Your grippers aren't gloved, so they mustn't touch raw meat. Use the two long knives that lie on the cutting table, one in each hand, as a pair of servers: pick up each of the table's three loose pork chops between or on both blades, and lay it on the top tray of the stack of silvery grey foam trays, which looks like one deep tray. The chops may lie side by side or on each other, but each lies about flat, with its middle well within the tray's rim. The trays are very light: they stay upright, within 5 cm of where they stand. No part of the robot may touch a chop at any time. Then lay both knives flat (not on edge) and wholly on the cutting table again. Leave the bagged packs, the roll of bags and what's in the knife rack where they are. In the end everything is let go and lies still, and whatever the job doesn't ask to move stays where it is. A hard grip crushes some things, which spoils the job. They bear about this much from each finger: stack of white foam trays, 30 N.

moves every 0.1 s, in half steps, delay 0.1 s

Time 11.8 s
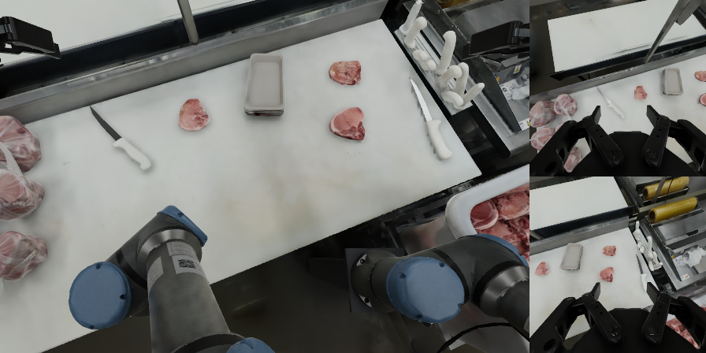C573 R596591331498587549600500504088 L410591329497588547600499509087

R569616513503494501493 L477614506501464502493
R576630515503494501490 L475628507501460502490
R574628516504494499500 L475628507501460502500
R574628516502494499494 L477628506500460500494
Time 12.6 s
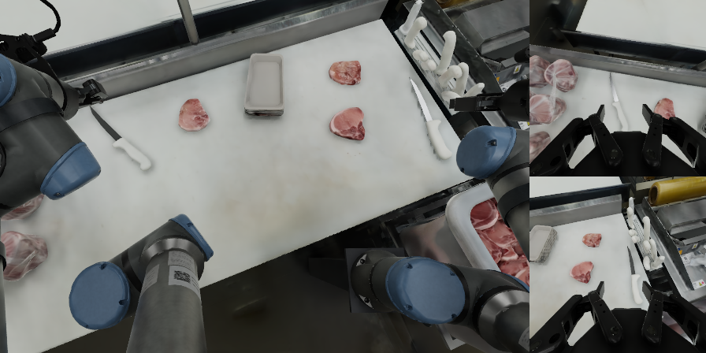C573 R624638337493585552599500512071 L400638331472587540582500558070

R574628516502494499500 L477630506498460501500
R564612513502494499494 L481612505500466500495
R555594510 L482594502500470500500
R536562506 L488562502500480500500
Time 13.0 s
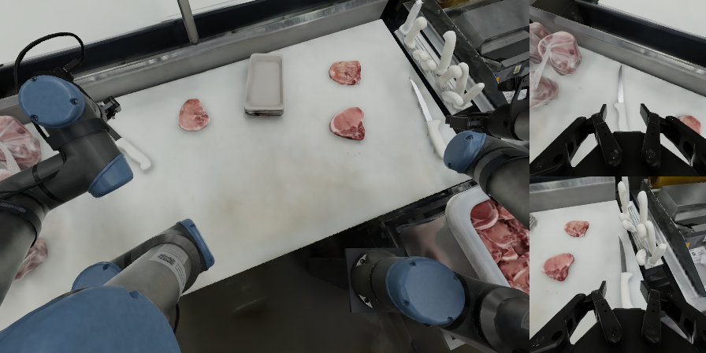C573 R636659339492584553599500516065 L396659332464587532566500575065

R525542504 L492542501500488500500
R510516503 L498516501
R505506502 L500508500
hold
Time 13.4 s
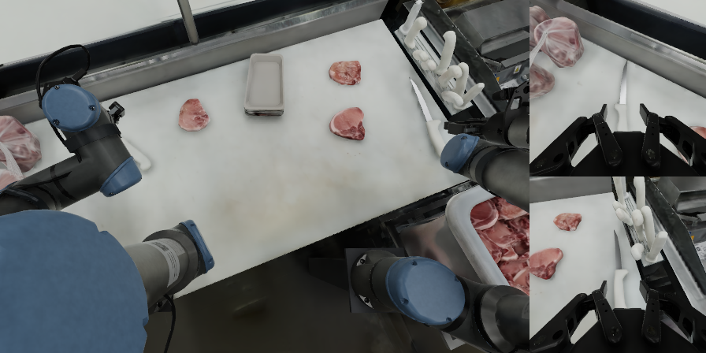C573 R639665340492584553599500516065 L395664332462587531562500578065

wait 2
R498510507 L499512498
R498520513 L499522498
R496550529 L497552497
R494572541 L497572497
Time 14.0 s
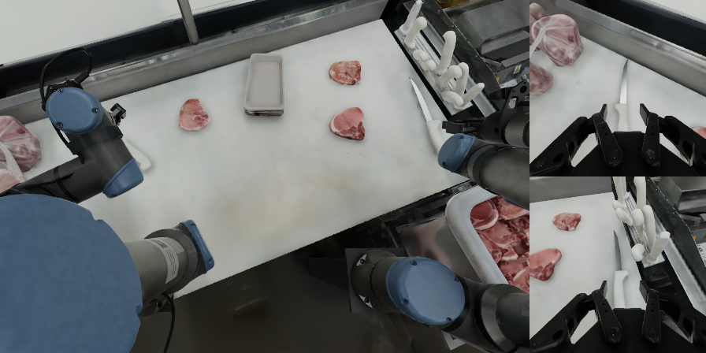C573 R639667341492584553599500516065 L395667332462587531562500578065

R492580543 L499582496
R494572536 L499572498
R496554525 L499554498
R497542516 L499540498
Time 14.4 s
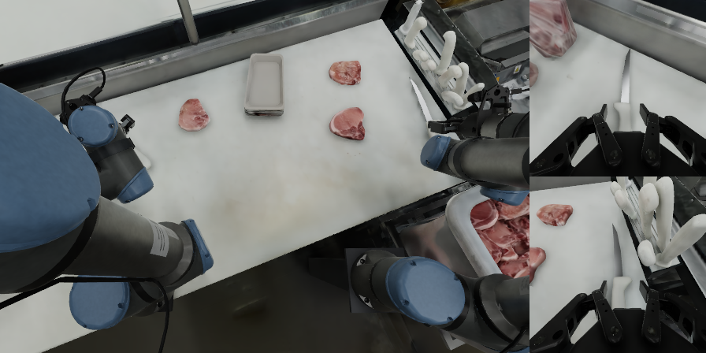C573 R637682349492584553599500516065 L395682332462587531562500578065

R498522507 L499522498
R499512504 L500512500
R501504502503500501460 L500504500498500501460
R501502502503500501460 L500502500498500501460
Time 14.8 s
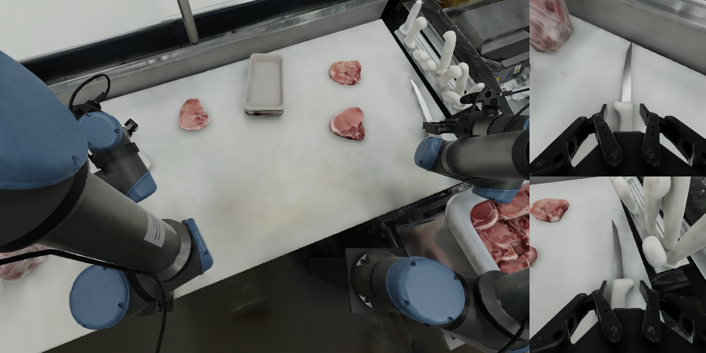C573 R637684350491584553599500516064 L395685332462587530562500578065

R499502498500500500460 L500500500500500500460
R499502498498500501460 L500500500500500500460
R499502498500500500460 L500500500500500500460
R500502500500500500460 L500500500500500500460
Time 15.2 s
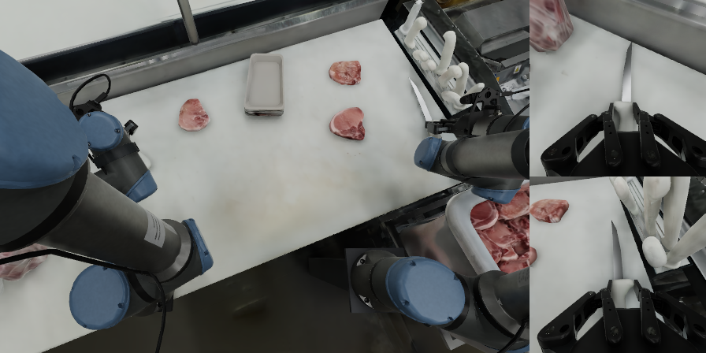C573 R637684350491584554599500516044 L395685332462587530562500578040

R500500500500500500460 L500500500500500500460
hold
hold
hold
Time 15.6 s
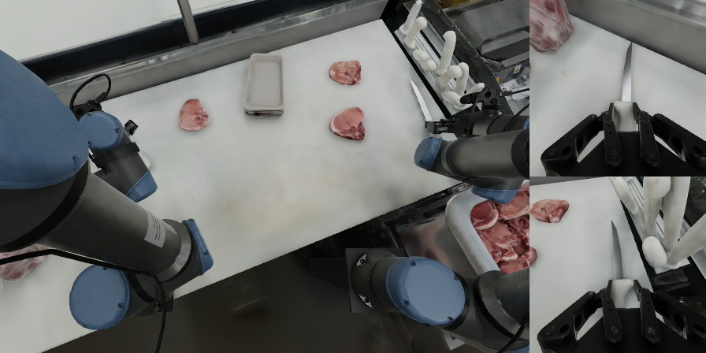C573 R637684350491584554599500516044 L395685332462587530562500578040

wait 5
R492494495 L505494496
R482484492 L508490493
R456466484 L520478484
R438454482 L527470480500502500490
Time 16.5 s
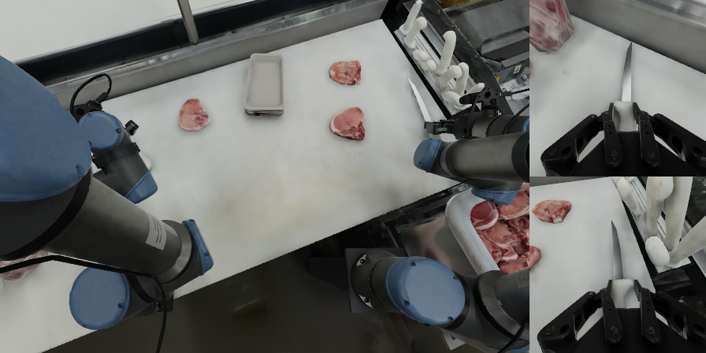C573 R635683349491584553599500516044 L396684331462588530562500578040

R408454481500498500490 L533470479501506497490
R390462485498496501490 L534476481501512497490
R372474487498494501490 L533486486501516497490
R369480491496494501490 L532490488499518498490
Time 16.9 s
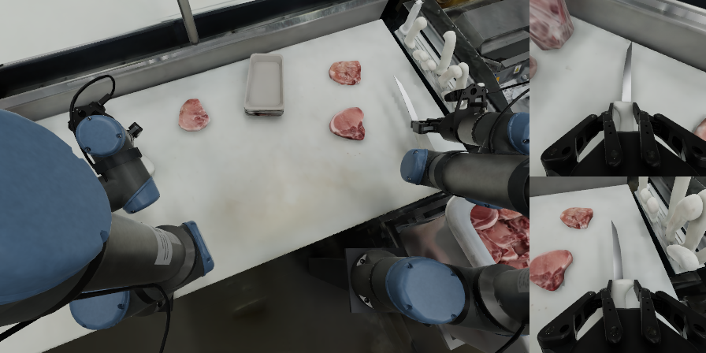C573 R618675346490585552598501517044 L402679327465588532566499575040

R363484493496494501490 L531494493499518496490
R361482493496494501490 L531494493501518496490
R359484492499494503490 L531494493501518496490
R359484492497494503490 L531496493501518496490
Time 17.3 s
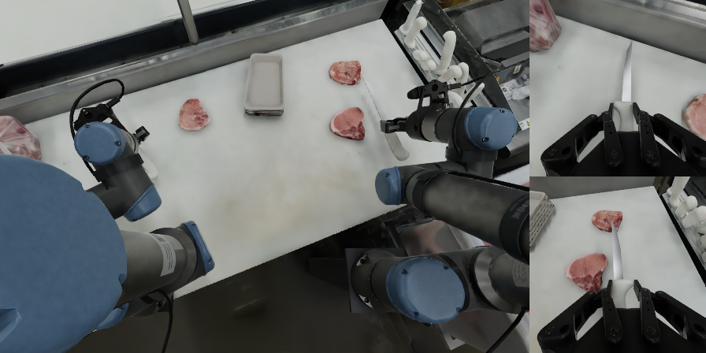C573 R589672344487586550598502522044 L409678325472589536575498566040

R361484491496494501490 L530494495499518498490
R365484492496494501490 L528496496501518497490
R363484493498494501490 L528494496501520497490
R359484494497494503490 L528496496501520496490
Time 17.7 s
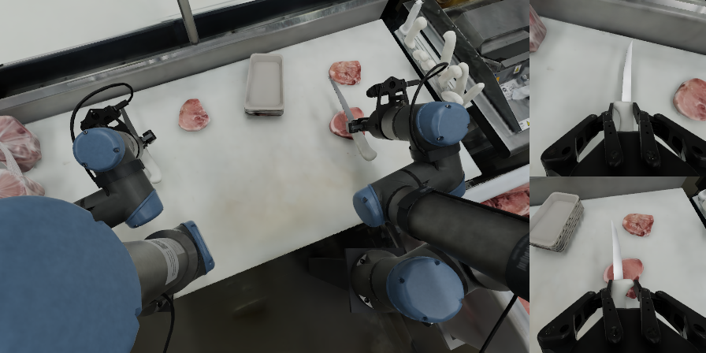C573 R564670342485587547597503525044 L414677325478589539583496556040

R359484494497494503490 L529494498499518496490
R364484495497494503490 L527496499499518496490
R361488493496494501490 L528494500501518496490
R359492494496492501490 L527494503501520497490
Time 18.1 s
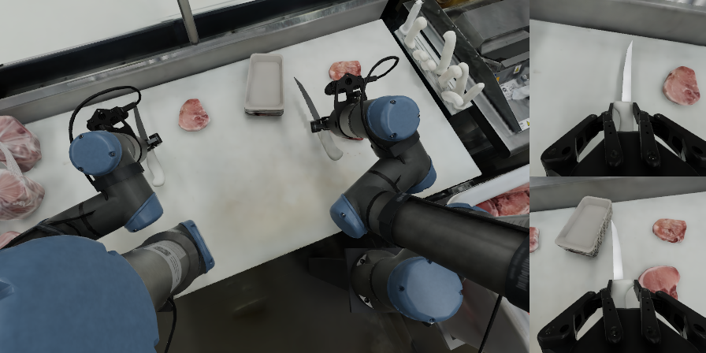C573 R542667341482588545596505528044 L419676324484590540588494547040

R357494493496492501490 L528496500501518497490
R359494492496494501490 L528496500499520498490
R359496494496494501490 L529496502501518496490
R364500495496494501490 L525496506501518496490
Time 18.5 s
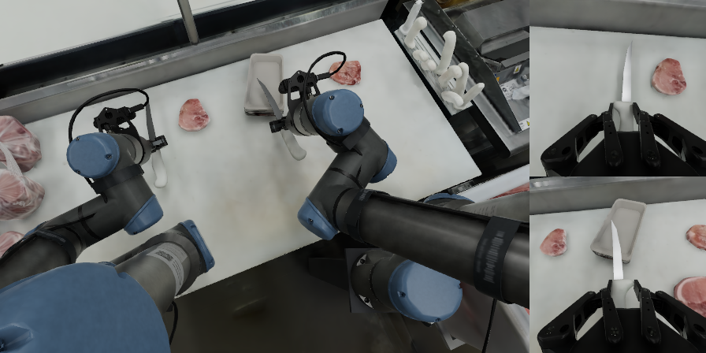C573 R512666340480589541594506533044 L425676324492590542594492534040

R364512495497494503490 L526496507501518496490
R363520493495494504490 L524496506499518498490
R373536496496494501490 L524496506501518497490
R385544495496494501490 L520496508501516497490
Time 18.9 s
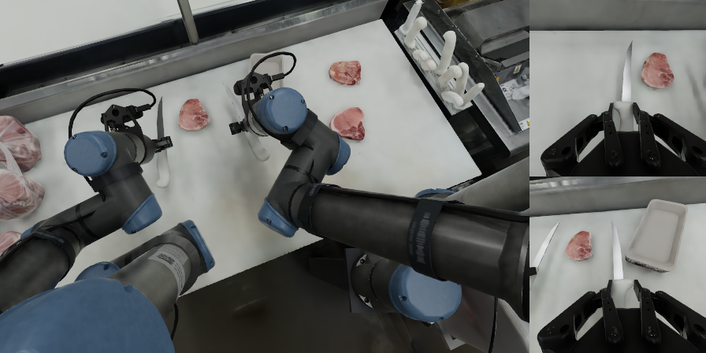C573 R490668339477590538593508536044 L429676325498591542596490525040

R420540497 L514496508501510497490
R448528498 L508498505500506500490
R478512499 L505498502
R489506500
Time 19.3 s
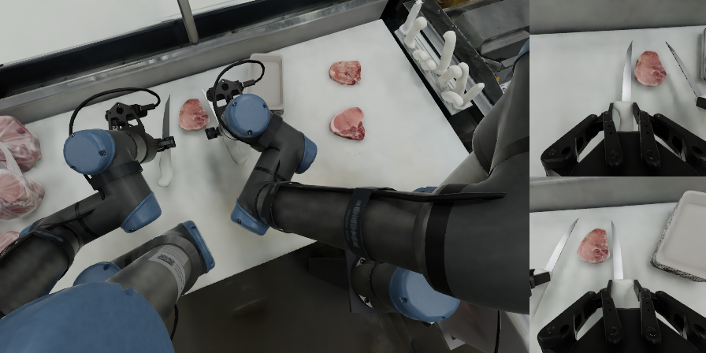C573 R477675338476590537592509538044 L432675326502591542598489519040

hold
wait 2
R496500501498498501490 L506500498500496500490
R497502503498496501490 L512502493499494498490
R496516506500494500490 L519514489497490499490
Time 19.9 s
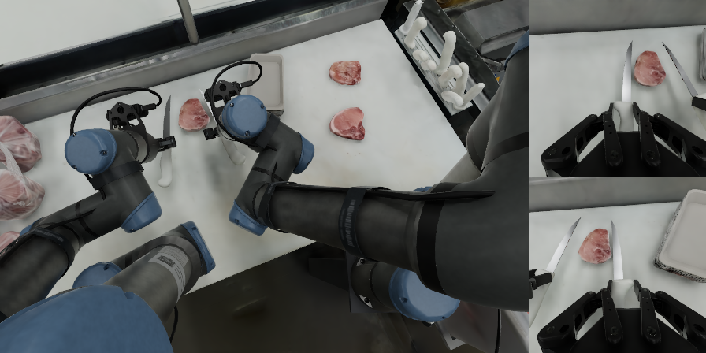C573 R476675338476590536592509538044 L432675326502591542597489520040

R496528506501494502490 L522528485497488499490
R497540503 L516540490498492501490
R500542500 L509544495
R497532497 L506534498
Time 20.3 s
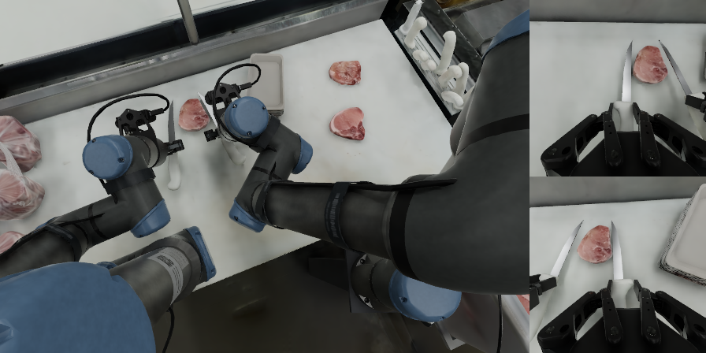C573 R475681339474590535591510541044 L435681325499591542596489525040

R494520496 L510522498
R489508493 L513508500
R486504492 L517504500
R489500493 L513500500
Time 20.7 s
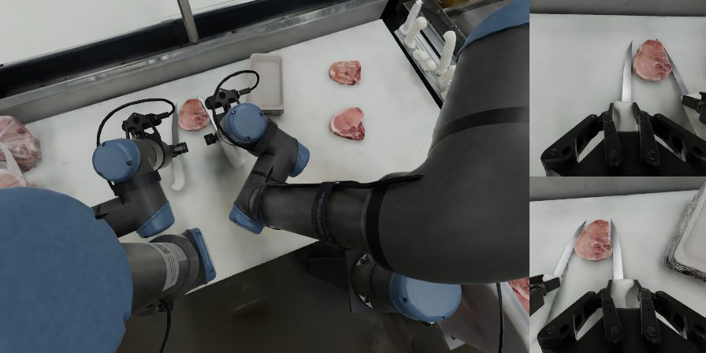C573 R474683338474590535591510541044 L437683324499591542596489525040

R492500496 L509500501
R495500498 L504502501
R497500497 L504502501
hold
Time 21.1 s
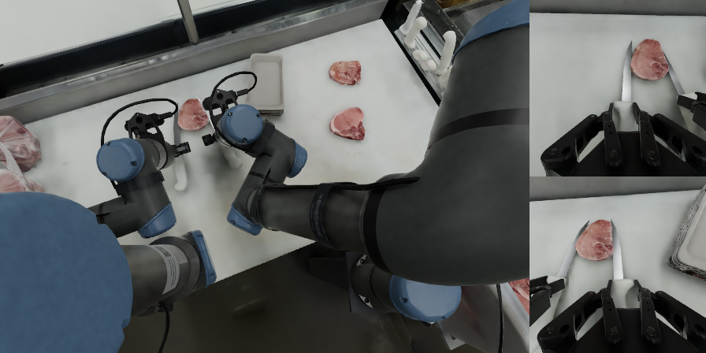C573 R473683338474590536591510541044 L438684325499591541596489525040

hold
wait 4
R497492497 L503492501
R497486497 L503486501
R497460499 L503460501
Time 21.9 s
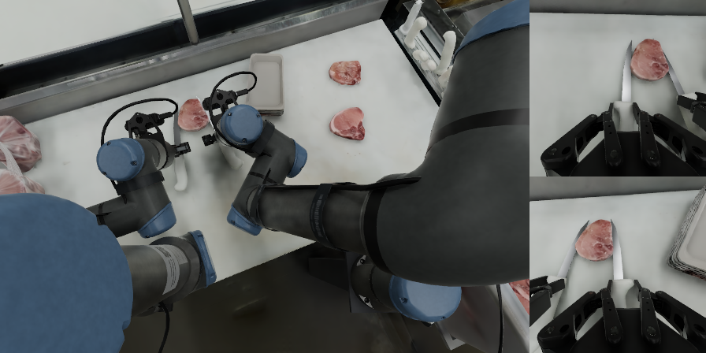C573 R473683338475590535591509541044 L438682325499591541596489525040

R497438499 L502442499
R496438499 L503440501
R497454499 L502458499
R496478499 L503480501
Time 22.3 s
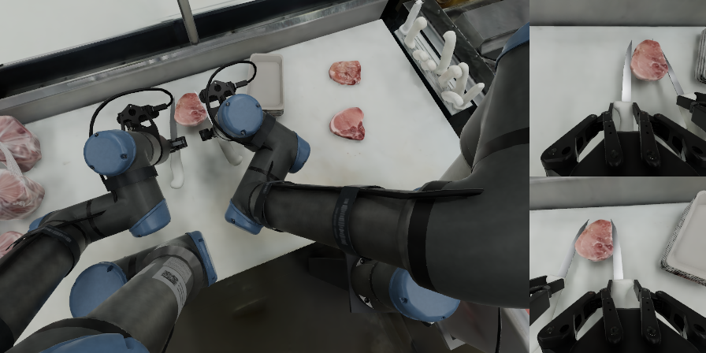C573 R473674338475590535591509541044 L438674324499591541596489525040

R496488499 L503492501
R497496499
hold
hold
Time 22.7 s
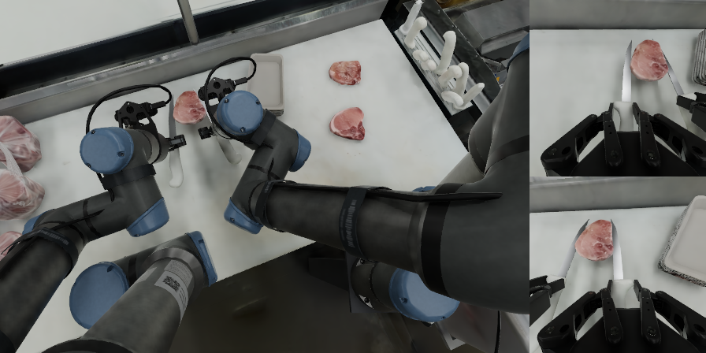C573 R473672338475590536591509541044 L438672325499591541596489525040

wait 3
R501496502 L508498504
R507496506 L513498506
R520490514 L525494516
R531486521 L536490523
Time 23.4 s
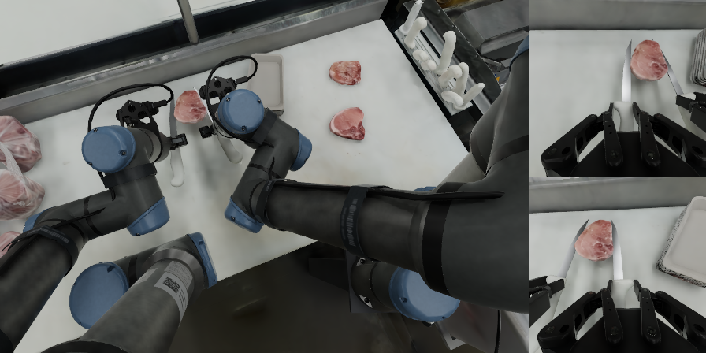C573 R474672339475590536591509541044 L440672325499591541596489526040

R543482531 L548486533
R551482535 L555484535
R554482538 L559484538
R555482535 L559484538
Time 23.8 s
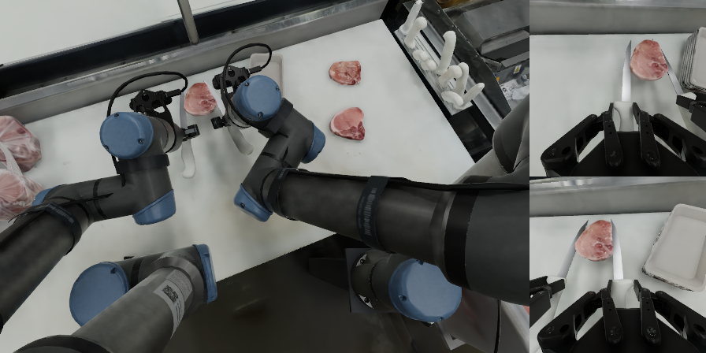C573 R483669345475590536591509541044 L449669332499591542596489525040

R559482538 L562486541
R561482539 L566486542
R568486545 L572490546
R571490549 L575492549
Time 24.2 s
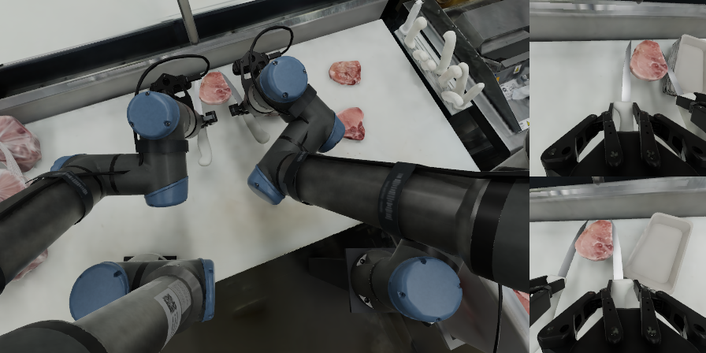C573 R493667352475590536591509541044 L459666339499591542596489525040

R577494553 L581498553
R580496556 L585500556
R586496560 L592502560
R592498564 L597500562
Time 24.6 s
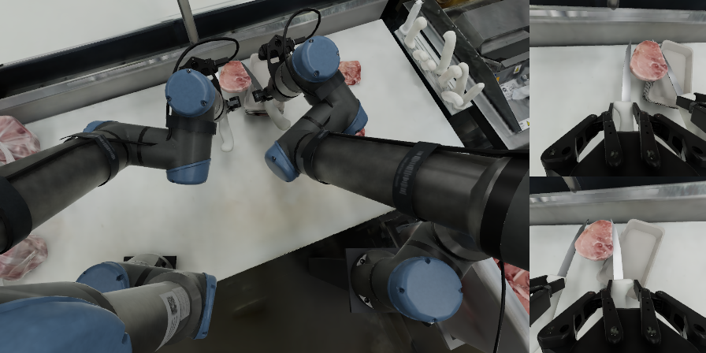C573 R508666362475590535591510541044 L474666349499591542596489525040

R594502566 L600504563
R594504564 L598506564
R569510549 L575514549
R547514534 L553516534
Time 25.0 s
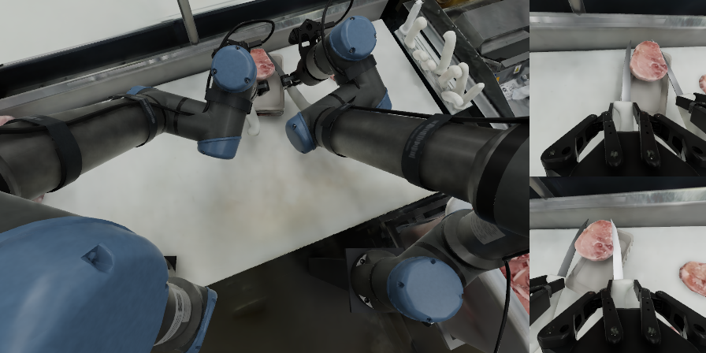C573 R526666374475590535591510541044 L492666361499591542596489525040

R518516515 L524518513
R507512506 L511512507
R497506499 L502508499
L502506499
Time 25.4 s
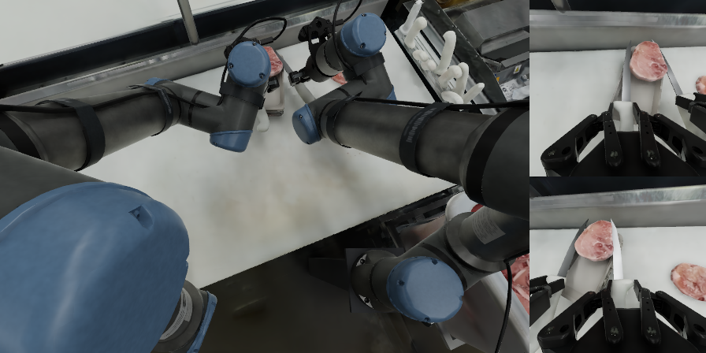C573 R530669377474590535591510541044 L496669364499591542596489525040

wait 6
R500498500 L499502498
R503498501 L497502499
R508498504 L492502496
R512498504 L487500494
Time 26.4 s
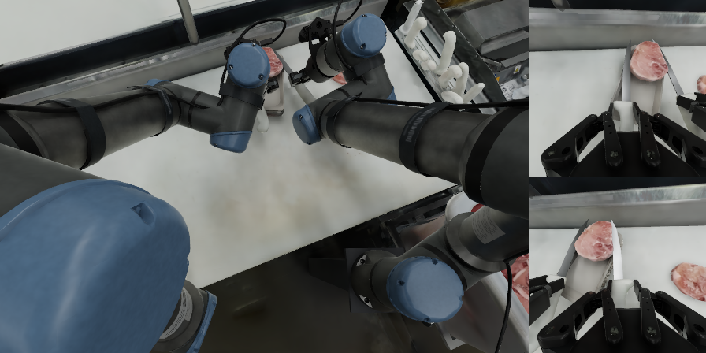C573 R531669377474590535591510541044 L496669364499591541596489525040

R520486501 L488484490
R522476496500502500490 L493468488
R540472468500510500490 L516458475499506498490
R555480446500516500490 L537460463499510498490
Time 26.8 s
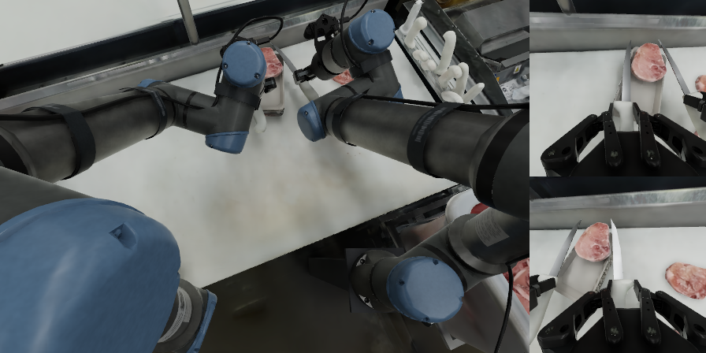C573 R534667376475590536591510540044 L494666362500591541596489525040

R575496421500522500490 L562476449500514500490
R582508415500522500490 L572492442500514500490
R585516407498524501490 L577502438500516500490
R584516410498524501490 L575500438500516500490
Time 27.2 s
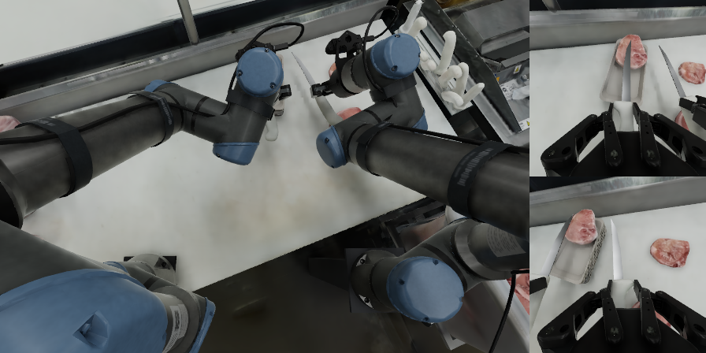C573 R549667360480590538596510526044 L507662351504591541598489515040

R585516411500526500490 L576508440500516500490
R585516411500526500490 L574516441500516500490
R585516413500524500490 L576530440499516498490
R583518414498524501490 L574538441500516500490
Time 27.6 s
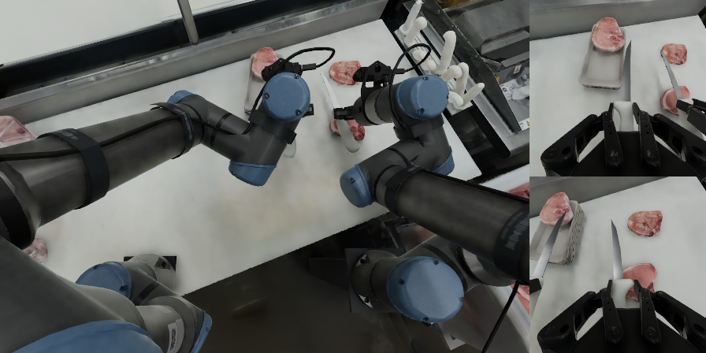C573 R563670346486590540599510512044 L520663342508591541599488506040

R582518417498524501490 L577542442500516500490
R582518417498526501490 L575542443500516500490
R580516422500524500490 L572540446500516500490
R576516428500522500490 L569536451500514500490
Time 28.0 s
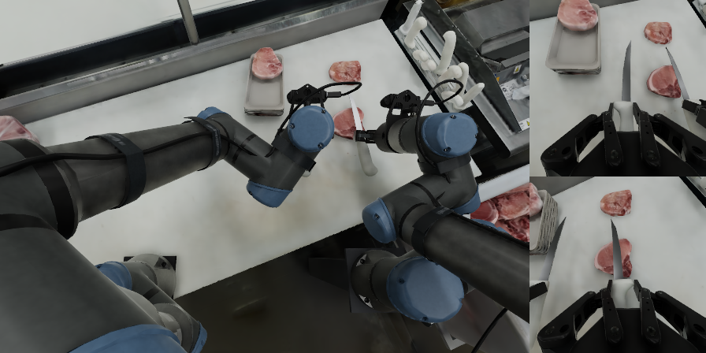C573 R578673330492591541599510497044 L534670331513591540599488496040

R554512448500516500490 L552526466500510500490
R536508465500512500490 L534518477499506498490
R514504486 L514510491
R506502493 L507506495
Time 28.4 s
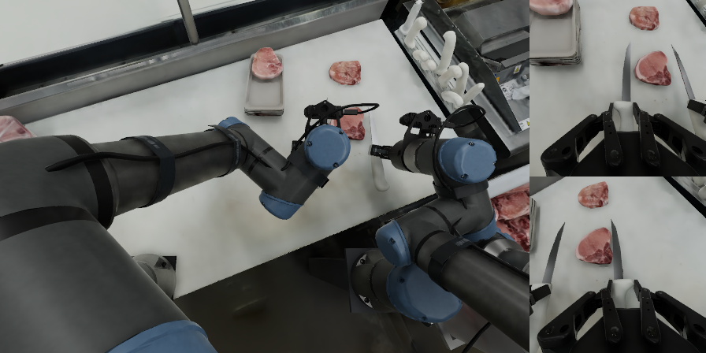C573 R587675321496591542599510487044 L542674325515591539599488490040

hold
hold
hold
R501506497 L504506499
R499510496 L508512497
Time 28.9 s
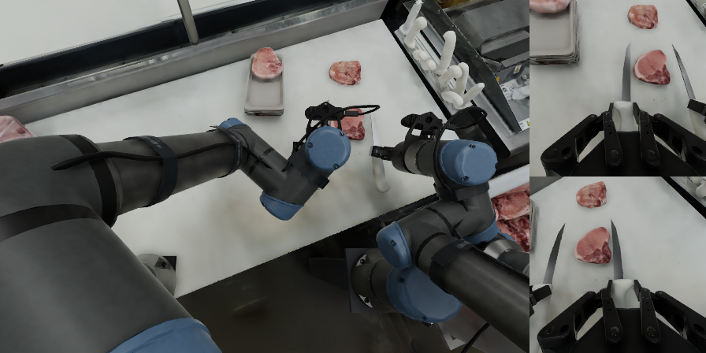C573 R587675321497591542599510486044 L543675325516591539599487490040

R499526496 L509528497500502500490
R496538495 L509540497
R497542497 L508540497
R495534498 L505536496
